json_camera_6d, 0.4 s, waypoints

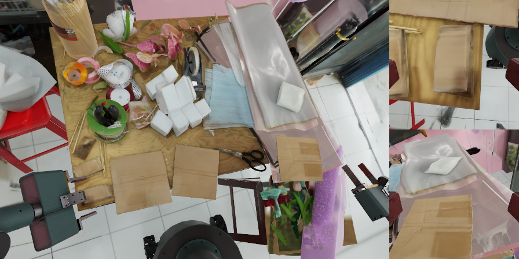R 490 119 706, -31 -77 55, 85 2 52, 86. L -284 175 606, 28 7 96, 35 92 -16, 86. Camera 721, 23 -27 -94
{"right": {"position": [0.490, 0.119, 0.706], "rotation": [0.416, -0.633, -0.653, 0.854, 0.025, 0.520], "gripper": 0.086}, "left": {"position": [-0.284, 0.175, 0.606], "rotation": [0.897, -0.377, -0.231, 0.346, 0.924, -0.164], "gripper": 0.086}}

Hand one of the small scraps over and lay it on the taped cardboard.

{"right": {"position": [0.490, 0.121, 0.707], "rotation": [0.416, -0.632, -0.653, 0.854, 0.025, 0.520], "gripper": 0.086}, "left": {"position": [-0.286, 0.175, 0.605], "rotation": [0.911, -0.351, -0.218, 0.315, 0.931, -0.183], "gripper": 0.081}}
